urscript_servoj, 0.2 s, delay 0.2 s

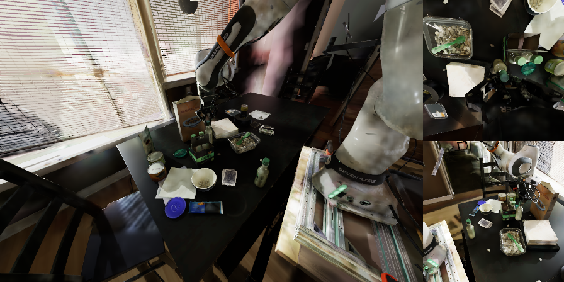R joints 3 23 -3 -115 2 138 26, 612 3 194, 2 1 -100, 44 90 1, 27. Camera 193 497 541, 50 -63 -59, -80 -60 -4
servoj([0.0566, 0.3996, -0.0568, -1.9991, 0.0341, 2.4128, 0.4504])
rq_move(178)

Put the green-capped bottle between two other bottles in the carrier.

servoj([0.0612, 0.1739, -0.0713, -1.9788, 0.0098, 2.1518, 0.4561])
rq_move(255)
